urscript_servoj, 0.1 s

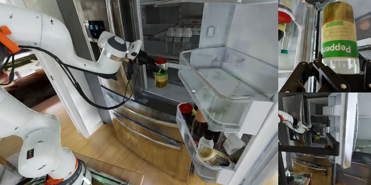R joints -44 -15 17 -133 -63 150 86, 519 -321 533, 34 -75 -57, 90 43 -2, 69. Camera -146 -475 862, 75 35 -57, 35 -93 -11
servoj([-0.7736, -0.2636, 0.3023, -2.3243, -1.1023, 2.6223, 1.5048])
rq_move(56)

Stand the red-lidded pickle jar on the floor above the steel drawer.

servoj([-0.8025, -0.1260, 0.2985, -2.2114, -1.2341, 2.7358, 1.5416])
rq_move(172)
